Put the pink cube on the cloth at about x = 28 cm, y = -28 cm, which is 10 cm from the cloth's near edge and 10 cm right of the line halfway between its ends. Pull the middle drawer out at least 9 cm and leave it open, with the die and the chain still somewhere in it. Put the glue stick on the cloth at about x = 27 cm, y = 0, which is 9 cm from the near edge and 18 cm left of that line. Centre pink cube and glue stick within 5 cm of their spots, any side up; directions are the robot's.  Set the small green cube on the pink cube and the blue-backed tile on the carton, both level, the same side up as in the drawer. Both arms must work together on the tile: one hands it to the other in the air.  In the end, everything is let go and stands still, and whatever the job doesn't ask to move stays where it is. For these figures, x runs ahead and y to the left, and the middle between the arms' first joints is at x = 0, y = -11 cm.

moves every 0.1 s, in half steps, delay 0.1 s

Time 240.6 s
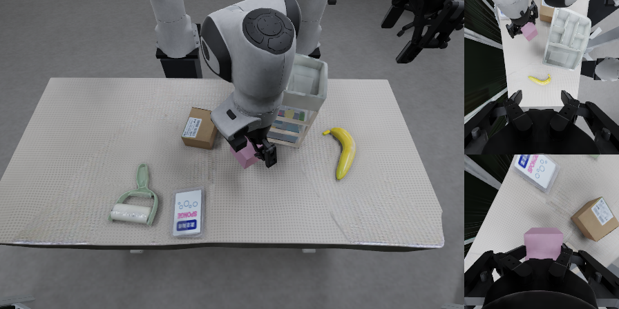C563 R512627323499600502443498582071e460512416 L571567341500600499503501600085e570496461

R460318517498488498490
R441346549498480498490
R425370573498474498490
R406412605498468498490
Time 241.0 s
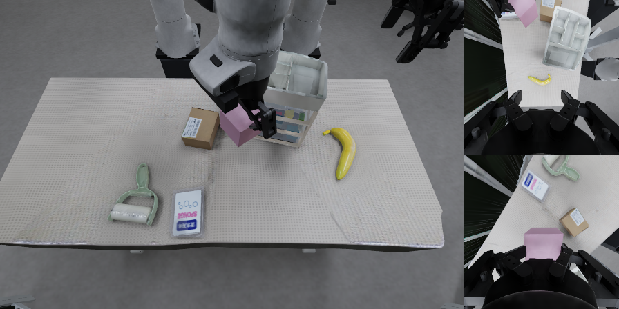C563 R506600326500600502439499579071e455504429 L571567341500600499503501600085e570496461

R390444632496466500490
R382482650496466500490
R378504660496466500490
R382536658494462498490
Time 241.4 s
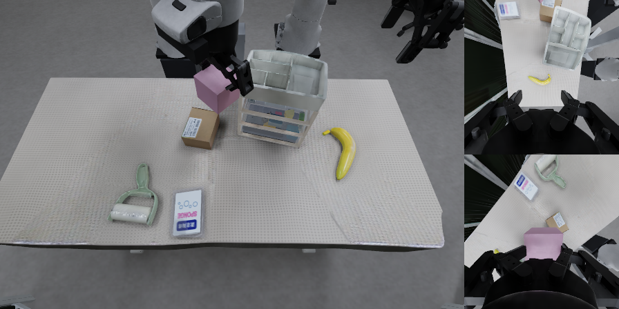C563 R492592343500600504428497570071e451498449 L571567341500600499503501600085e570496461

R390558652492458496490
R406590633488446496490
R420614621488438494490
R442636601488432494490
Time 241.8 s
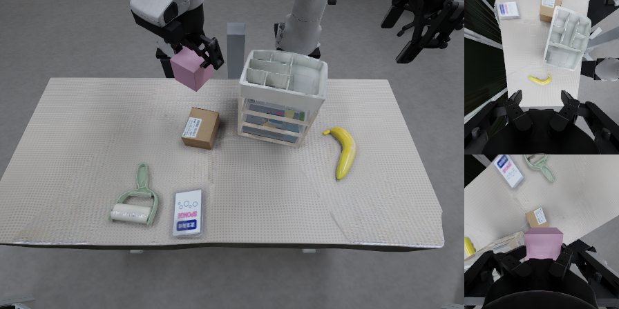C563 R476601365498600506416496553071e448496469 L571567341500600499503501600085e570496461

R459650587490432494490
R471654572490434494490
R477654562490434494490
R481638548492440494490
